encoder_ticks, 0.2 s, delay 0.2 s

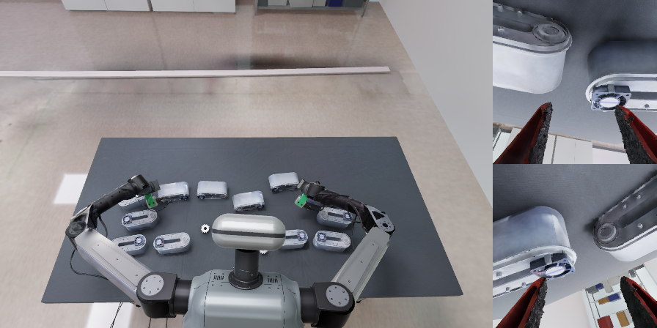R joints 24 136 -75 -48 -71 -76, 564 -281 112, 55 -5 -84, 45 86 25, 57. L joints -26 118 -81 34 65 107, 510 479 108, 39 16 -91, -45 89 -3, 57. Camera -129 7 1303, 57 1 -82, 5 -100 2
2327,3592,1195,1497,1245,1182,57,1749,3388,1121,2437,2786,3265,57

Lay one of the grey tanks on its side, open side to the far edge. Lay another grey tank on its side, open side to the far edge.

2331,3587,1188,1511,1236,1092,58,1746,3386,1096,2414,2784,3286,58
